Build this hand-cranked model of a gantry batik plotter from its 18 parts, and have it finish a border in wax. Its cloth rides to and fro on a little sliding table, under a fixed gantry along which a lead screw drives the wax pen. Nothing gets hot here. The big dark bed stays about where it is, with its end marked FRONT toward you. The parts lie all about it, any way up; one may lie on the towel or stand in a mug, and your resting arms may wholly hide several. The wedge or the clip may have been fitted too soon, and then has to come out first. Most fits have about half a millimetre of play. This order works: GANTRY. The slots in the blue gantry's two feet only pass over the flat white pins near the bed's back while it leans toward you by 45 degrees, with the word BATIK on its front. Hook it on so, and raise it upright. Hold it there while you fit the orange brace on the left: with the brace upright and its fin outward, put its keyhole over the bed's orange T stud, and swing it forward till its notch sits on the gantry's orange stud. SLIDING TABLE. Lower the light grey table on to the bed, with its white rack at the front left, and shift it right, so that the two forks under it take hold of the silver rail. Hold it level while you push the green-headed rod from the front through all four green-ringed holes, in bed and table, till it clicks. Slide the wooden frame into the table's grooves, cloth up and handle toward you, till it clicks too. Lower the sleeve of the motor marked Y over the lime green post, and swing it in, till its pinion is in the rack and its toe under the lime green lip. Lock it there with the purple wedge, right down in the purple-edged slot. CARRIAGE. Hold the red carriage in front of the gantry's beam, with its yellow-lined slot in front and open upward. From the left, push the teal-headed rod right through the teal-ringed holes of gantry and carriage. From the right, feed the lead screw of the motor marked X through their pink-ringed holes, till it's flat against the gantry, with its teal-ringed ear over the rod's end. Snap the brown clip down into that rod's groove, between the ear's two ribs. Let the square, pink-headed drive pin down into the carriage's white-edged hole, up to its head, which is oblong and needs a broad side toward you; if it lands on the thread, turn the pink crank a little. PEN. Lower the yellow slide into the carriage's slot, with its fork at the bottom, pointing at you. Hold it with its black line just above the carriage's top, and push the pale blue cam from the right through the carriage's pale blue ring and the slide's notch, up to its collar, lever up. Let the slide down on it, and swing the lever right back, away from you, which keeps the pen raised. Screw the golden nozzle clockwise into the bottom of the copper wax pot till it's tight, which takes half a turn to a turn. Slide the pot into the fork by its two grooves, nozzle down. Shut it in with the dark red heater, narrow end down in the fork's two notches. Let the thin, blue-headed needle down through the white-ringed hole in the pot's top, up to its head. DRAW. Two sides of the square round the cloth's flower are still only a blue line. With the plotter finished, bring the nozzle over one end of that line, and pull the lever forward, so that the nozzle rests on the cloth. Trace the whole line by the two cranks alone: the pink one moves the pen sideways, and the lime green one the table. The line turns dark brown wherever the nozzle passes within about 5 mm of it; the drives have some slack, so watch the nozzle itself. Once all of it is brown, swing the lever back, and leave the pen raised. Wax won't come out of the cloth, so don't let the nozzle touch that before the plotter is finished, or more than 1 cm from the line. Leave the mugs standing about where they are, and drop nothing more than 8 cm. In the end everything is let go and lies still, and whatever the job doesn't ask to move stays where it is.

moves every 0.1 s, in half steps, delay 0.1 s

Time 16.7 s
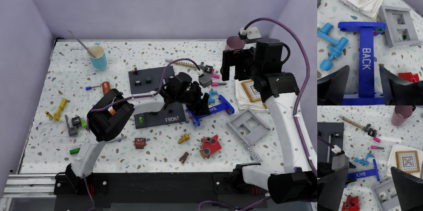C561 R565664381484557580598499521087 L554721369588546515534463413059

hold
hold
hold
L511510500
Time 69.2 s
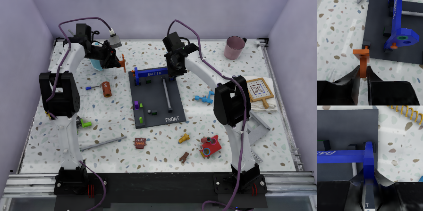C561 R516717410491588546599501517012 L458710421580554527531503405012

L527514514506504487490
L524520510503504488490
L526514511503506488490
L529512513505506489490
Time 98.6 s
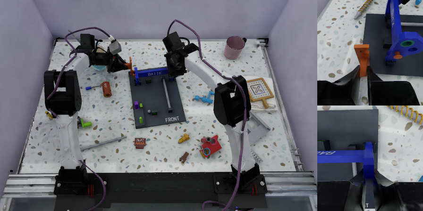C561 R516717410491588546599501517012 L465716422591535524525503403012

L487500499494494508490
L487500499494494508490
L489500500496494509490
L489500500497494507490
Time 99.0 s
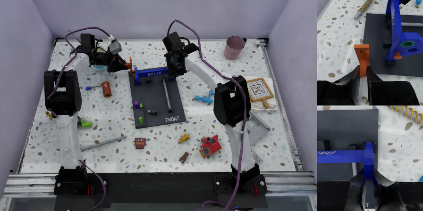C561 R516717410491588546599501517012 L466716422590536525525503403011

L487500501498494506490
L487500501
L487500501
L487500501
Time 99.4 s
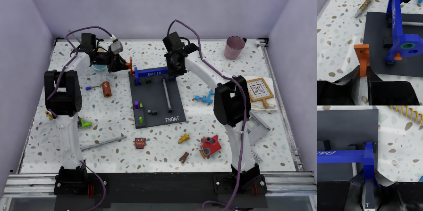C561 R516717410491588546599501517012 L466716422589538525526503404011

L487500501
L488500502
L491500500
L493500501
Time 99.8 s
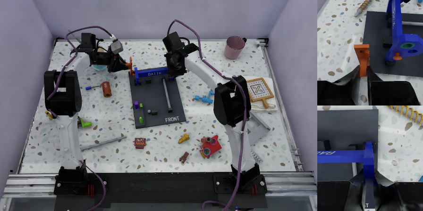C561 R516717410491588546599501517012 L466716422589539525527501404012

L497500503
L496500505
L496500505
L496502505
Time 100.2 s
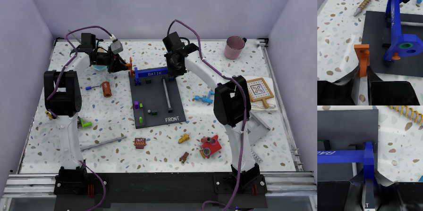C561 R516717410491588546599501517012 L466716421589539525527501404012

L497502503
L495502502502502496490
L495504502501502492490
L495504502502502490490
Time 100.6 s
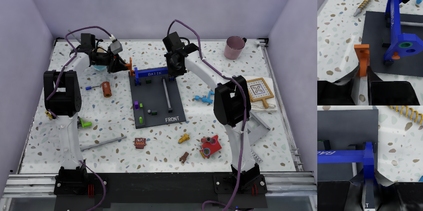C561 R516717410491588546599501517012 L465716421589538525527500404012

L496502505502502490490
L499504506504502491490
L501504507503502493490
L511504505505504493490
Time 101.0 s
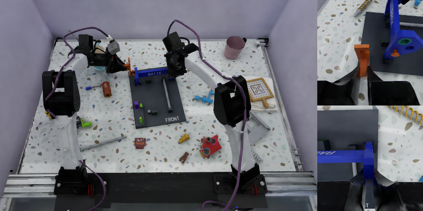C561 R516717410491588546599501517012 L464716421590535525527499404012

L520504504505506493490
L524504504505506493490
L526504505505506493490
L524504504505506493490
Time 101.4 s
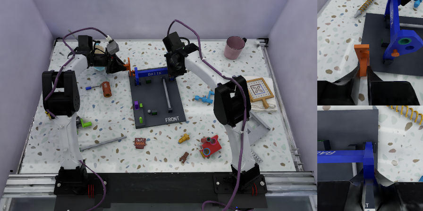C561 R516717410491588546599501517012 L464716421591533525527498404012

L526504505505506493490
L527504503504508495490
L529506504506508496490
L527502508507506499490
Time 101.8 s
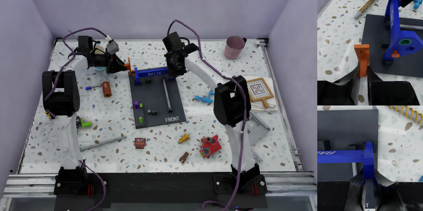C561 R516717410491588546599501517012 L464716421591532525528497404012

L526498511509506500490
L523500512509506500490
L520500513509504500490
L520500513509504500490
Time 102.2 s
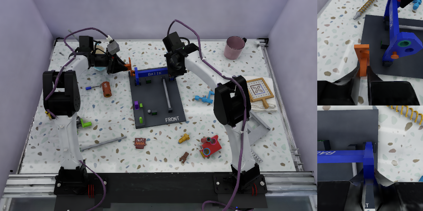C561 R516717410491588546599501517012 L465716421591532525527497404012

L520500513509504500490
L520500513511506500490
L520500513511506500490
L519498512511506500490
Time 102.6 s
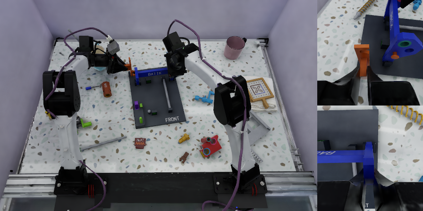C561 R516717410491588546599501517012 L465716421591532525528497404012

L519498512511504500490
L519498512511504500490
L517498512511504500490
L517500512511506500490
L517500512511506500490
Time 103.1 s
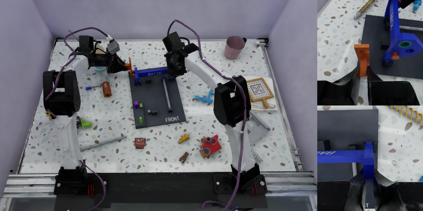C561 R516717410491588546599501517012 L465716421591532525528496404012

L517500512511506500490
L516500509511504500490
L516500509511504500490
L514500508511504500490
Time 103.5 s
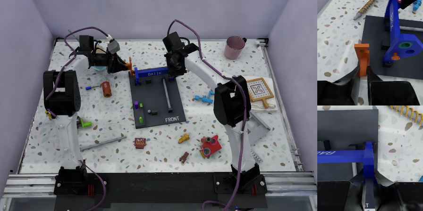C561 R516717410491588546599501517012 L466716421591532525527496404012

L514500508511504500490
L514500508511504500490
L512502507511504500490
L512502507509504500490
L510502507508504501490
L510502507508504501490
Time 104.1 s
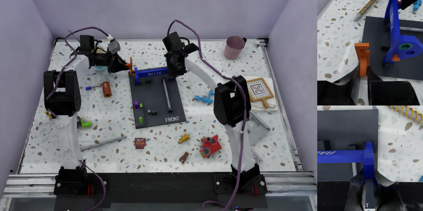C561 R516717410491588546599501517012 L466716422592532525527498404012

L508502506508504501490
L508502506508502501490
L508502506508502501490
L508502506508502501490
L507504505506502501490
L505504504506502501490
L505504504506502501490
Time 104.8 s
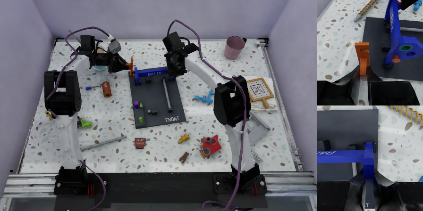C561 R516717410491588546599501517012 L467716422592531525527499404012

L503504503
L503504503
L501504503
L502504501
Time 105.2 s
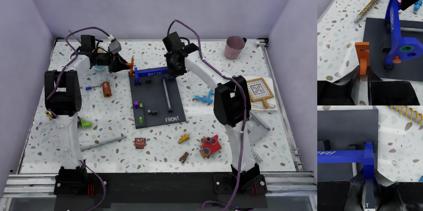C561 R516717410491588546599501517012 L467716423592531525526501403012

L502504501
L497504497
L497504497
L495504496
L500498500501504498490
L506490502504508495490
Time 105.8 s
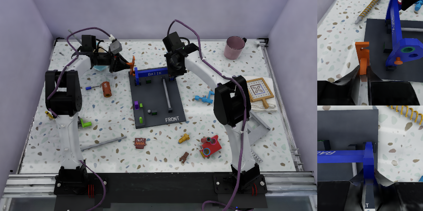C561 R516717410491588546599501517012 L468716423592530525525502403012

L501490503511510496490
L497492501516508494490
L492484503528508495490
L484476506537506496490
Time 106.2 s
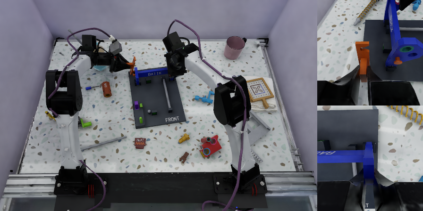C561 R516717410491588546599501517012 L468715423594527522521506402012

L482480501545504498490
L479484498549502502490
L485488495555498509490
L493490497553498512490
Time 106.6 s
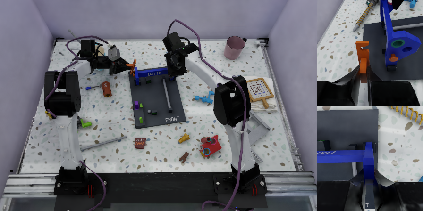C561 R516717410491588546599501517012 L469716420595521522517523404012

L493492497555496515490
L493492497553494514490
L493498495546492514490
L492502492539490515490
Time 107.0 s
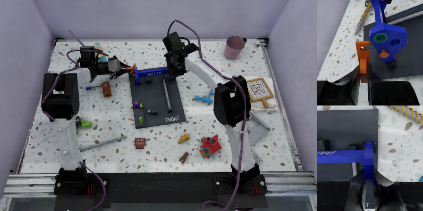C561 R516717410491588546599501517012 L469717417595518524513546412012

L492500499529488515490
L493498501522488514490
L492496503520488515490
L494496504520490515490
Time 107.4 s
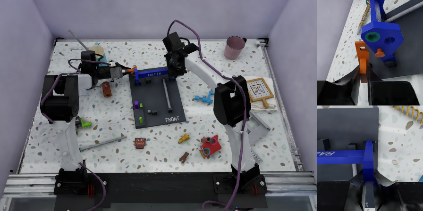C561 R516717409491589545598501517012 L469718416594519529514556418012

L495492502522490514490
R498500504 L495488502525490513490
R498498506 L495488502528492512490
R499498508 L493490501530494511490
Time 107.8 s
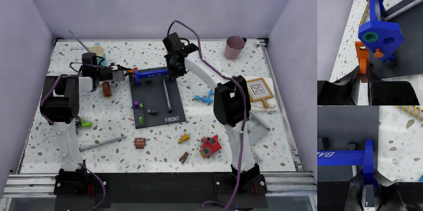C561 R516718409491590543598501518012 L470718415592520532514562423012

R498496510506502501490 L491498500532496512490
R498494510506502501490 L492504499533496510490
R497494512508502501490 L493510497533496510490
R496492514508502501490 L493512497533496510490
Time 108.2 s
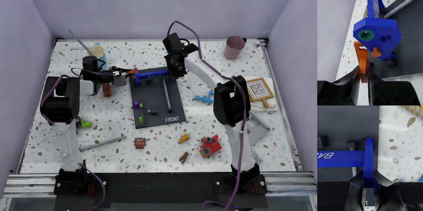C561 R516718408491590542598501518012 L470719414592519535513571430012

R498492514508502501490 L492516494526496509490
R497492516510502502490 L494520489517498507489
R495492515510500502490 L489514491507496503489
R498492514508500501490 L490514489502498501489
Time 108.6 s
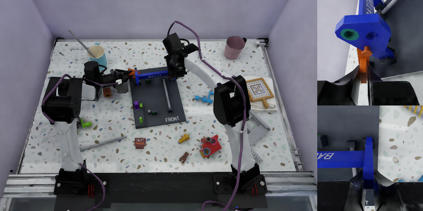C561 R516718408491590542598502518012 L470721414590517539509581442012

R498492514510502502490 L491510490
R498492514510502502490 L493506491490500498490
R496492514508500501490 L493506491486500496490
R496492514508500501490 L491506490486500496490
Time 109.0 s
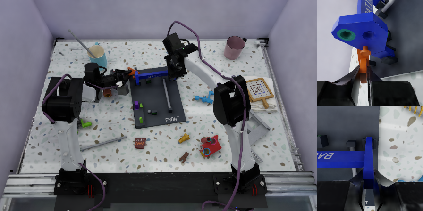C561 R516718408491590542598502518012 L470721414590516540509583445012

R498492514508500501490 L491506490486500496490
R498492514510502502490 L493506491486500496490
R498492514510502502490 L493506491486500496490
R496492514510500502490 L493506491486500496490
R496492514508500501490 L493506491486500496490
R498492514508502501490 L493504491488500497490
R496492514508500501490 L493504491488500497490
R498492514510500502490 L493504491490500498490
R498492514510500502490 L497502492492502499490
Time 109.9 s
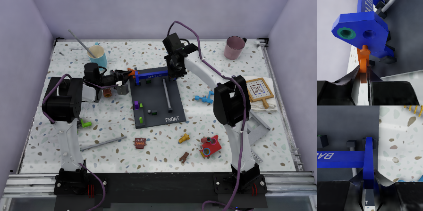C561 R516718408491590542598502518012 L470721414590517540510581443012

R498492514510502502490 L500500491
R498492514508502501490 L501500492
R498492514508502501490 L501500492
R498492514508500501490 L501500494
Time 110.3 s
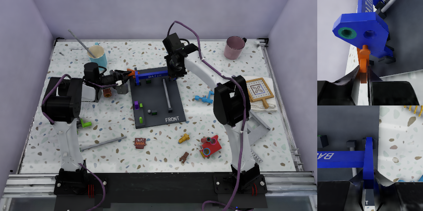C561 R516718408491590542598502518012 L470721414590518540510580441011

R496492514510500502490 L502500494
R496490514510500502490 L502500494
R498492514510502502490 L502500494
R498492514508502501490 L502500496
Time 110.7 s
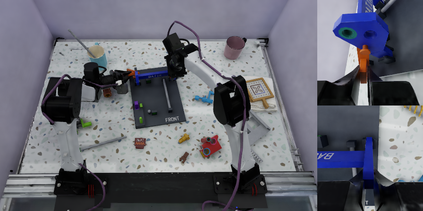C561 R516718408491590542598502518012 L470721414590518540510580441011

R498492514508502501490 L502500496
R498490514510500502490 L502500494
R498490514510500502490 L502500496
R498492514508502501490 L502500496
R496492514508502501490 L503500497
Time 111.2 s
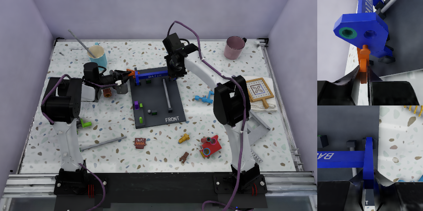C561 R516718408491590542598502518012 L470721413590518539510580441011

R496492514510500502490 L503500497
R498492514508500501490
R498492514510502502490 L497492503486500498490
R498492514510502502490 L492482508470500494490
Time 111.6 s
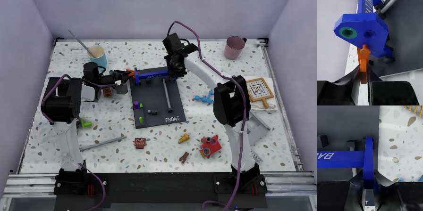C561 R516718408491590542598502518012 L470721413591518539510579440011

R498492514508500501490 L490472509456500492490
R498492514508500501490 L491464511448500488490
R496492514510500502490 L489448519452496490490
R498490514510500502490 L487436529458494492490
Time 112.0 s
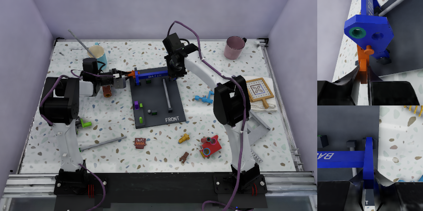C561 R516718408491590542598502518012 L470720412593523530511559420012

R498492514509500500490 L486416531471492496490
R498492514509500500490 L487398536485492500490
R498492514508500501490 L480386535500490504490
R498490514510500502490 L478380536511490505490
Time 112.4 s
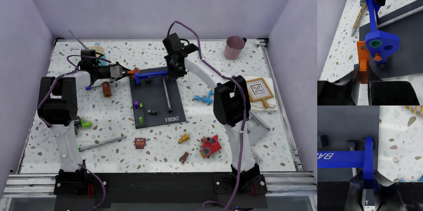C561 R516718408491590542598502518012 L470712411595523523511545412012

R498492514510500502490 L457394529517488507490
R496492514509500500490 L439408526519488511490
R498492514508500501490 L437432529519486511490
R498492514508500501490 L445450535520486513490
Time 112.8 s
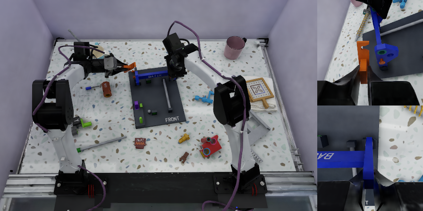C561 R516718408491590542598502518012 L464701409595522523512542410012

R498492514510500502490 L461464535520488513490
R498490514510500502490 L466468538522488514490
R498492514509500500490 L466466542525488513490
R498492514509500500490 L463464545527486514490
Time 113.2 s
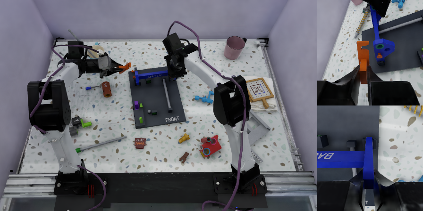C561 R516718408491590542598502518012 L462702407595522523513539409012

R498492514508500501490 L467462547527488514490
R498490514510500502490 L474462545527488514490
R498492514508500501490 L480462546529490515490
R498492514509500500490 L481460548529490515490
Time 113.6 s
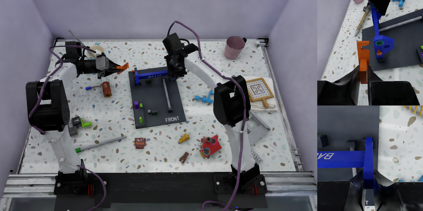C561 R516718408491590542598502518012 L460702407595522524514539409012

R498492514509500500490 L481460548529490515490
R498492514510500502490 L481460548529488515490
R498492514510500502490 L481466544526488516490
R498492514508500501490 L482480536520488513490
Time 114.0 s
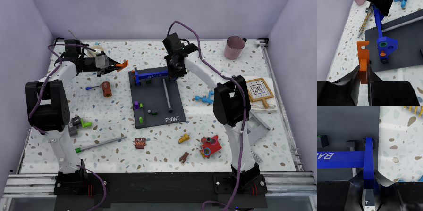C561 R516718408491590542598502518012 L460698410594522525513545412012

R498492514508500501490 L484492528512490512490
R498492514509500500490 L488504519505492509490
R498492514510500502490 L493510510500494504490
R498492514510500502490 L498512504
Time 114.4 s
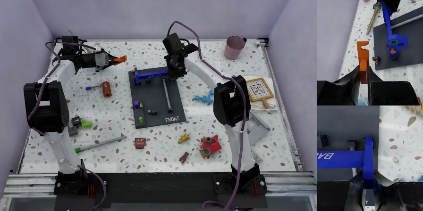C561 R516718408491590542598502518012 L458696413592525531514552416012

R498492514508500501490 L500510500
R498492514509502500490 L502512494
R498492514509500500490 L503512493492502499490
R498490514510500502490 L503512493492502499490
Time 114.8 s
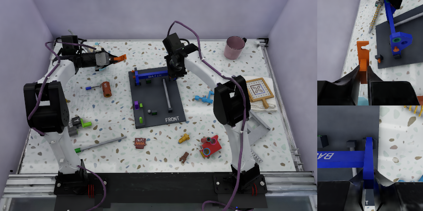C561 R516718408491590542598502517012 L457695414591525532515554417012

R498492514509500500490 L503512493494502499490
R498492514509500500490 L502510494
R498492514509500500490 L502508496
R498492514509500500490 L503508497
